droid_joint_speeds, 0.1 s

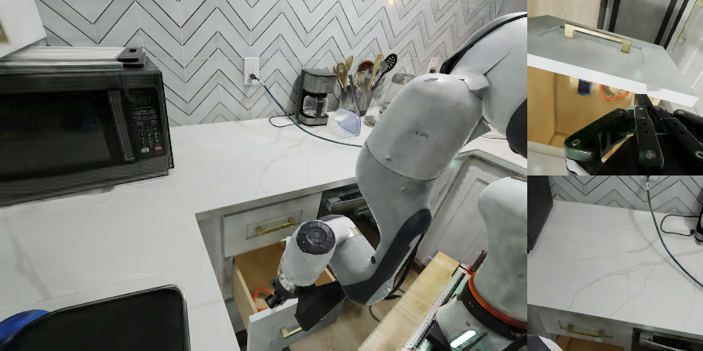R joints 67 29 -28 -147 -33 179 77, 354 272 -199, 23 -9 -97, 3 100 -9, 3. Camera 87 610 477, 63 -56 -54, -63 -78 6

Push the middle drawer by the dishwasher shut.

[0.77, 0.21, -0.35, 0.11, 0.02, -0.06, 0.27, 0.81]
